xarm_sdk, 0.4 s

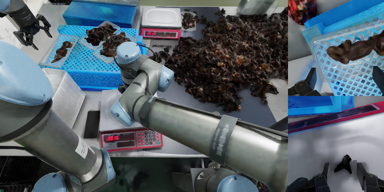R 395 51 132, 0 -1 -100, -11 -99 1, 45. L 611 493 278, 0 0 -100, 91 -41 0, 87. Camera 75 2 759, 46 0 -89, 1 -100 0
right.set_servo_cartesian([394.6, 51.2, 132.3, 179.5, 0.1, -6.0])
right.set_gripper_position(435)
left.set_servo_cartesian([610.7, 493.3, 277.8, -179.8, 0.3, 65.9])
left.set_gripper_position(849)

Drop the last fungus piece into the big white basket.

right.set_servo_cartesian([394.6, 50.3, 123.1, 179.4, 0.2, -6.1])
right.set_gripper_position(402)
left.set_servo_cartesian([610.8, 493.3, 277.6, -179.8, 0.2, 65.9])
left.set_gripper_position(846)
